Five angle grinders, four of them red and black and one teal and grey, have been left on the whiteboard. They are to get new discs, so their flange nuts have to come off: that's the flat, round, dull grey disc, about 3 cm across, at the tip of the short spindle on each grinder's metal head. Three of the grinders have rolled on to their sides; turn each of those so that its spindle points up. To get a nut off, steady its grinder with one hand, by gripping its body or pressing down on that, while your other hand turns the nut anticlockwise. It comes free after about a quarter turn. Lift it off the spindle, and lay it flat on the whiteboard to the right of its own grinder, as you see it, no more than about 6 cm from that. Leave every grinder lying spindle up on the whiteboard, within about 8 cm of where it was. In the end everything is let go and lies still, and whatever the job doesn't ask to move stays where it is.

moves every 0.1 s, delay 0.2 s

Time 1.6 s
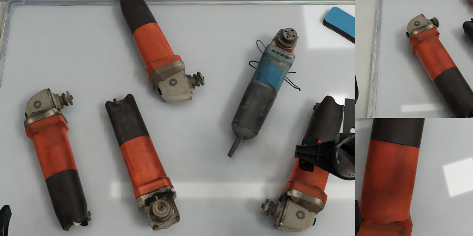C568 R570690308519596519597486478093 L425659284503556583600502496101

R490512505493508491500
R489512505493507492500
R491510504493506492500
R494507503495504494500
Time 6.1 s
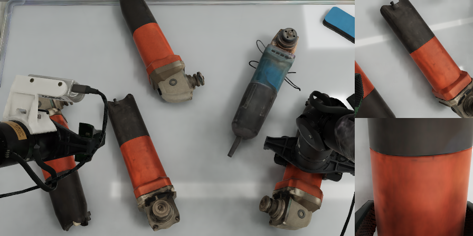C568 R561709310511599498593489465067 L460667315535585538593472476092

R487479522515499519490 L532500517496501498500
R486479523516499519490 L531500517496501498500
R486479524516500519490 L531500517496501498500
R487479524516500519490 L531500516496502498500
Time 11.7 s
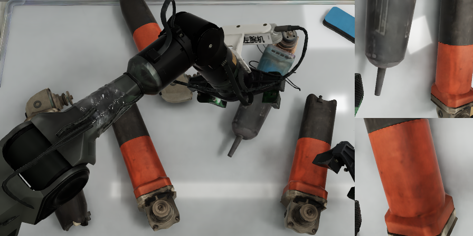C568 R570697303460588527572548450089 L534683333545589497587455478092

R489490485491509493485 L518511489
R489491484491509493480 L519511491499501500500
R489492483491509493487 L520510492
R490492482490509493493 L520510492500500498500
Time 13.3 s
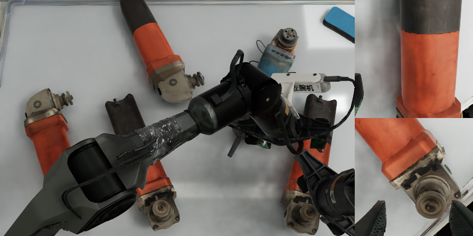C568 R558687290497599513555512417051 L555698319546588491585453477092

R501504489495503493500 L508502499
R500504488495504492500 L509502499
R500504488495504492500 L509503498501500498500
R501503489495503493500 L508502499
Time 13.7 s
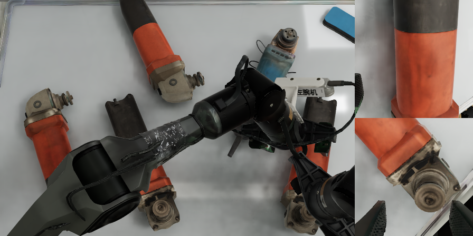C568 R556687288501599511552509415051 L557699317547588491585452477092

R504503491495502494500 L506500501
R505502492496501495500 L504498502
R506502492496500495500 L503497502
R506502492496500495500 L503497502
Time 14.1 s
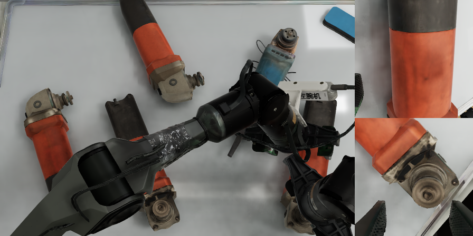C568 R555688287504600509549505413051 L559700316547588490585452477092

R506502493496500495500 L502498502
R505501494497500496500 L502498501
R503501497 L501499501
R501500498 L500499500
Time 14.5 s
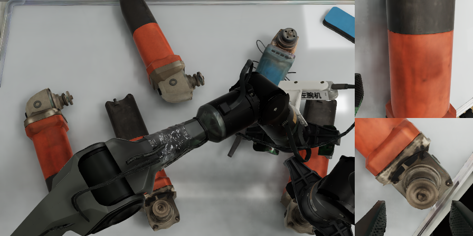C568 R556688286507600506549502413051 L559700317548587491584451477092

hold
hold
hold
hold
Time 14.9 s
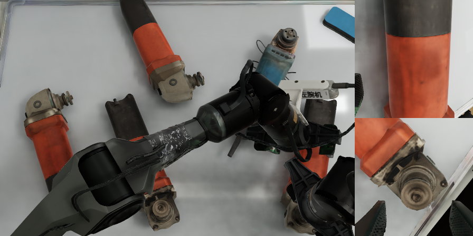C568 R556688285509599505549500413051 L560700317548587492584451477092

hold
hold
hold
hold
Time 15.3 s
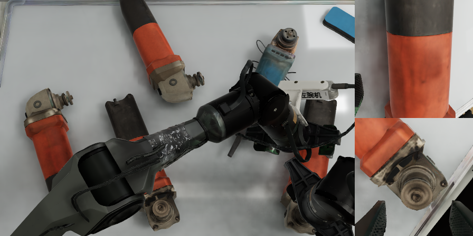C568 R556688285509599505549500413051 L559700317548587492584451477092

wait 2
R501510501 L507511499
R502520502501500501500 L514522497500501501500
R502523502 L518529497
R501522502 L517531496
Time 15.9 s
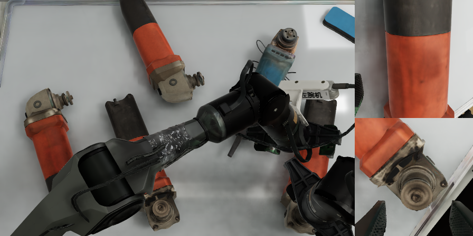C568 R556689285509599505549500413051 L560701317549587492584451477092

R501514502 L510523498
R501508501 L505515501501500501495
R501505500 L503509503501500501495
R502504499 L502506504501500500491
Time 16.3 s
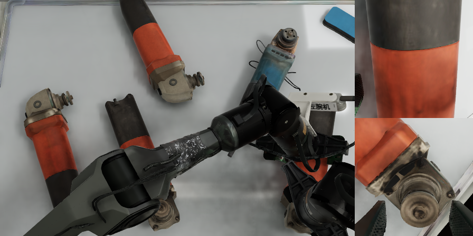C568 R556694286508599506550501413051 L565709315548587490584451477091

R502503499 L501505503501500501493
R502503499 L499505502
R501503500 L499505502
L498505502
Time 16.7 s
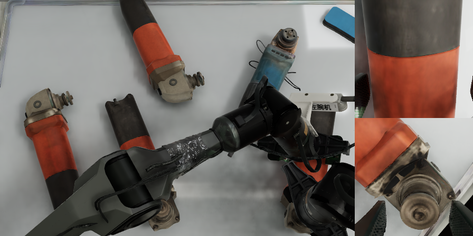C568 R556695286508599506550501413051 L566709315549587491584450477081

L498505501
R500500500500500500493 L498504501501501501494
R500500500500500500493 L498503500500500501494
L499502500
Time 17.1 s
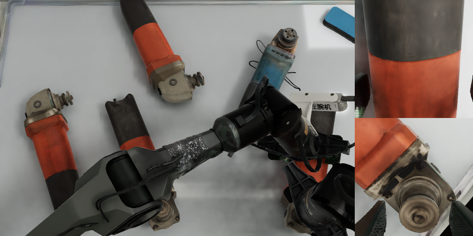C568 R556695286508600506549501413050 L566710316548587491584451477080

hold
hold
hold
R500500500500500500460 L500500500500500500460
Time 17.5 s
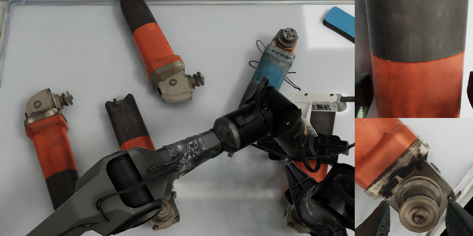C568 R556695286508600506549501413045 L566710316548587491584451477076

R500500500500500500460 L500500500500500500460
R500500500500500500470 L501499499500500499460
R500500500500500500471 L501499499500500499460
R500500500500500500471 L501499500500500499460
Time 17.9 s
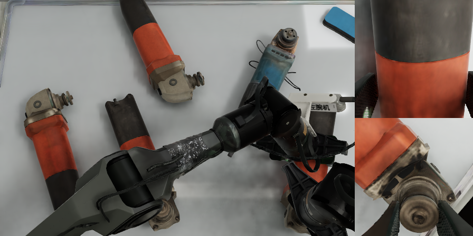C568 R556695286508600506549501413030 L566711316547588491585452477068

R500500500500500500471
R500500500500479500490
R500500500501458500490
R500500500501440499490
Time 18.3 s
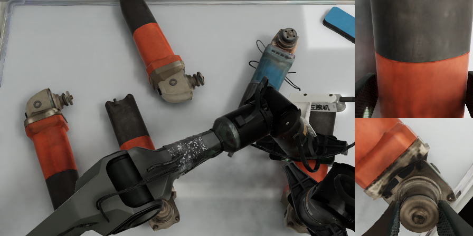C568 R556695286508600506550501414030 L566711316547588491585452477068

R501500499502433499490
R500500500502432499490
R500500500502432499490
R500500500502433499490
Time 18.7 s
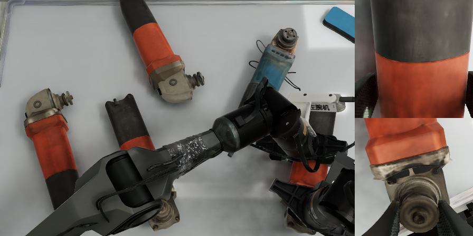C568 R556695286503599510590501457030 L566711316548588491585452477068

R500500500502433499490
R500499500502446500490
R500498500502459500490
R500497500502470500490
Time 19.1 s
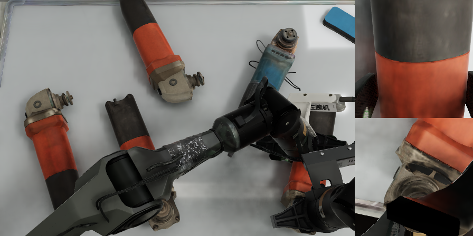C568 R556695287496599510596501528030 L566711316548588491585452477068

R500496500502473500490
R500493500501481500490
R500490500500489500490
R500490500500495500490
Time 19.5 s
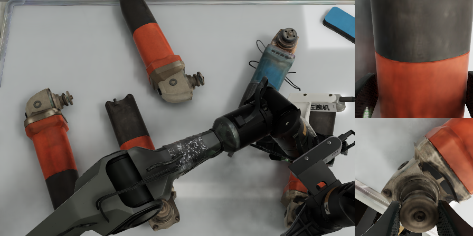C568 R556695287492599509581501558030 L566711316548588491585452477068

R499488500
R499487500
R499486500
R499485500
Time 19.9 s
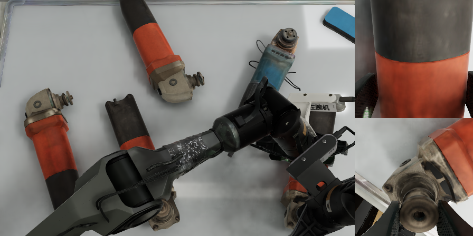C568 R556693287492599508578501563030 L566711316548588491585452477068

R498486502
R497488502
R497491502
R497493502
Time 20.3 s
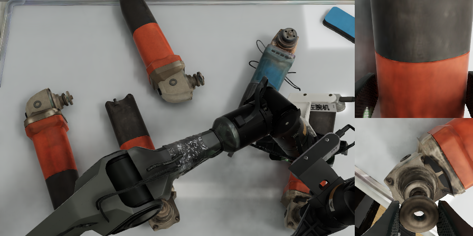C568 R557691286493599507578501563030 L566711316548587491585452477068

R497493502
R497493502
R497493503
R498495502
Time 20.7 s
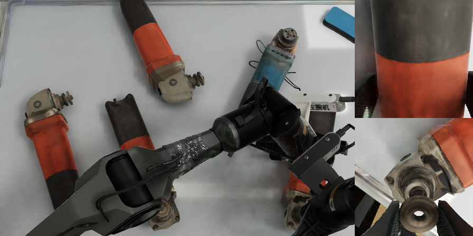C568 R557690286493599507578501563030 L566711316548587491585452477068

R498497501
hold
hold
hold
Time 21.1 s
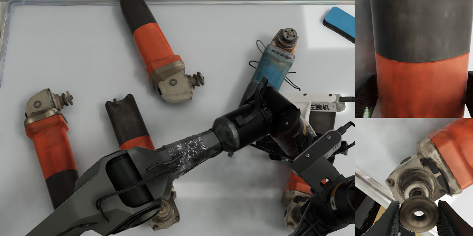C568 R556689287492599509578501563030 L566711316548587491585452477068

hold
R506497502501498501490 L495491500501500501523
R513494505501496501490 L490482501502501502523
R522495508502493501490 L481473506505501504519
R526497509502491501490 L474467512508502507500
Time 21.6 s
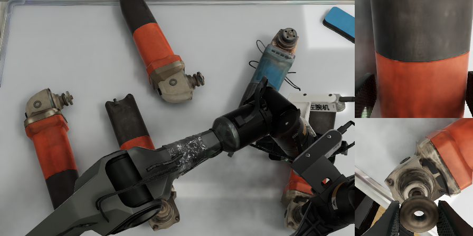C568 R557688288492599509577500564030 L565710316548587491584451477079

R518499506502492501490 L476478511507502507500
R519506508502492501490 L471484517508501509500
R523511510502491501490 L466487523510501511500
R527520516502489500490 L461488528513502514495
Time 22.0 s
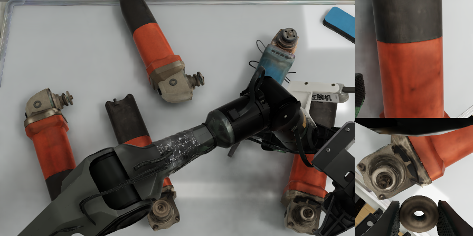C568 R565687291491599511571499570030 L562699317547588496584454472089

R526527520501487499490 L459488530515502514495
R519524516500490500490 L466492525512501512500
R515527518500491500490 L469499523511501512500
R514531520499491500490 L470503523511501512500
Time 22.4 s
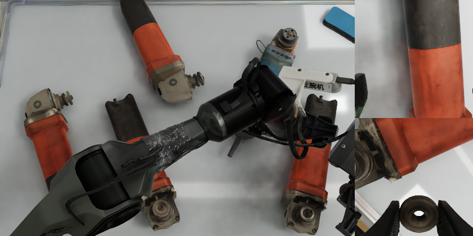C568 R573691296490599513562496578030 L554694324539592506587466465085

R515535524498490499490 L469505522512502514500
R510527517499493499490 L475504518509501511500
R509528517499493499490 L476505519509501511500
R509528519499493499490 L477507519509501511500
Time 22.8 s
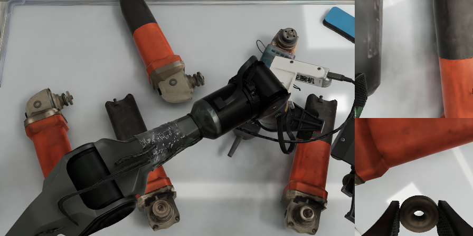C568 R578700302489599509553498585030 L547695330531594515589477460085

R510530519499493499490 L476508520509500511500
R509526518500494500490 L477508519509500510500
R506517513500497500490 L482505515507500507500
R504515508500498500490 L485503515506500506500
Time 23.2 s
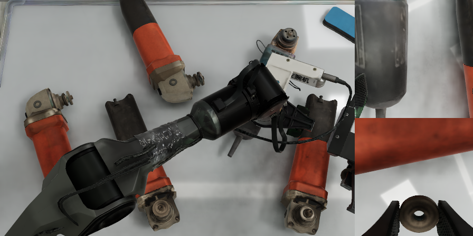C568 R580708307490599506545499589030 L543697334524595522589488457085

R503515505500498500490 L487502514506499505500
R502516504499498500490 L487502514506499506500
R502515503499498500490 L487503513505499505500
R502514502 L488503512504500505500
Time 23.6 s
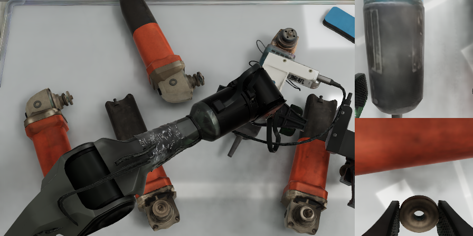C568 R582713310490599505540499592030 L540698336520594526589494455085

R502512503500499500490 L488504511504499505500
R501510502 L488504511504499505500
R501510501 L489504509503499504500
R501510500 L490503508502499504500
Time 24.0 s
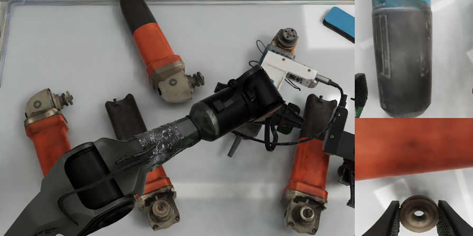C568 R582716310490599504537499593030 L539698338518594529589497454085

R501509499 L491502507502499504500
R500507498 L491501507502498503500
R500506497 L491501507502498503500
R500505496 L492502506502499503500
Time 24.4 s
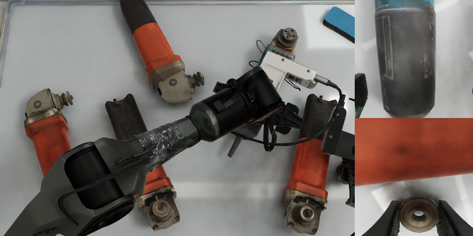C568 R582717311491599505537499593030 L539699338518594530589498454085

R500505496498502501514 L494502503
R500505496498502501514 L496502501
R500504496499501501512 L498501499
R500503497
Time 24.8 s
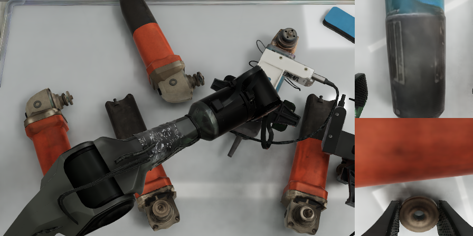C568 R582718311490599505537499593036 L537699340516594532589501454085

R500502497
R500501498
R500501498
R500501498
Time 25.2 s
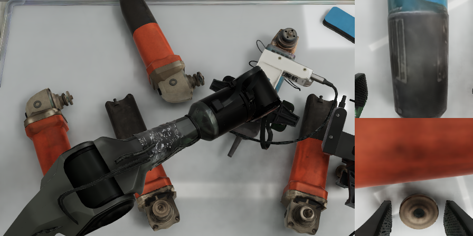C568 R582718311490599505538499593042 L537699340515594532589501454085

R500501498
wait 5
R500491500500504500500
R501482501500508500500
R503475511501515501500
R506470522502519501500
R510467535504522501500
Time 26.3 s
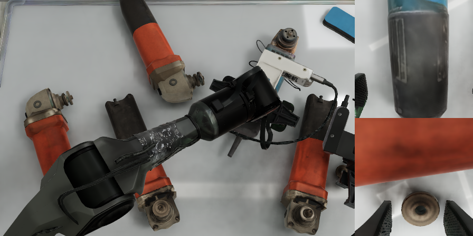C568 R582717311489599505543500590042 L537699340515594532589501454085

R511466540505524500500
R511467542505525500509
R510469542505525501509
R506471542504525501505
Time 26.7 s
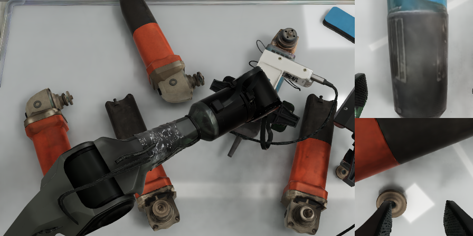C568 R584709319490599509563499577044 L537699340515594532589501454085

R503475542503525502500
R499478542503525501500
R496480543504524501500
R492483543504524501500
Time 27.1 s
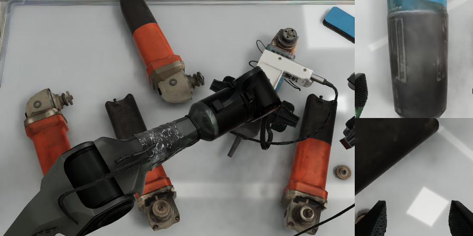C568 R587702332492598516583498556051 L537699340515594532589501454085

R490486544504525501500
R485487543504525501500
R482486542505525501500
R478484539506525501500
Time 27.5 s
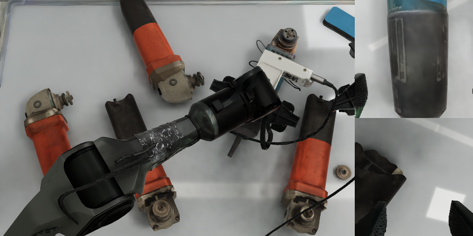C568 R585700344496598519595498531051 L537699340515594532589501454085

R476482538506525501500
R473480535506525501500
R472478534506525501500
R470478532506525501500
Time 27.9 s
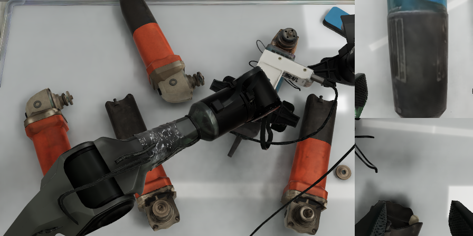C568 R578698355501597523600498504051 L537699340515594532589501454085

R470477531506525500500
R471478529507525500500
R474480526507523500500
R481482520506518500500
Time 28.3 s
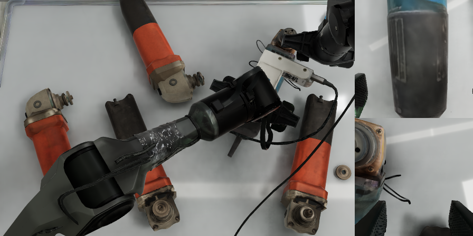C568 R568695365507596526597499477051 L537699340515594532589501454085

R485485518505516499500
R487487517505514499500
R488487516505513499500
R490488514504511499500
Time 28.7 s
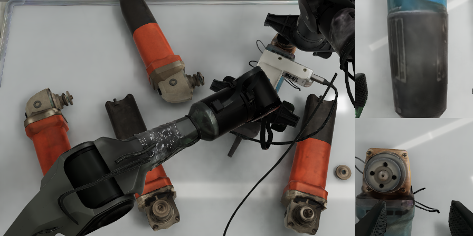C568 R562693371513595528591500458051 L537699340515594532589501454085

R492487511504508499500
R494488510504507499500
R494489510504507499500
R494490511504508499500
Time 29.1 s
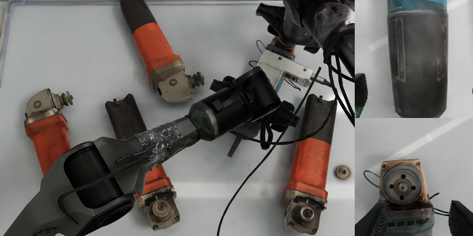C568 R558694374517594528585500448051 L537699340515594532589501454085

R494490511504508499500
R496488509504505499500
R498487506504503499500
R499486505503501499500
